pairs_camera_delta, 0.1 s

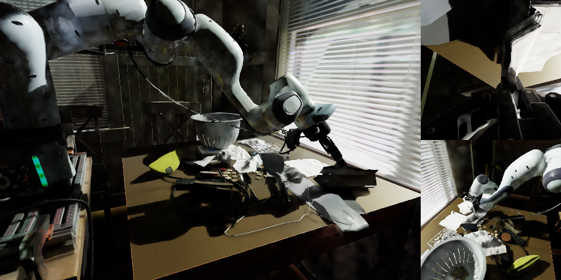R 434 74 765, 62 78 8, 22 -27 94, 9. Camera 375, 0 -96 -27

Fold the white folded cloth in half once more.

position x=-16 y=-5 z=-25 rotation rx=-0.3 ry=-1.5 rz=+1.6 grip=-9
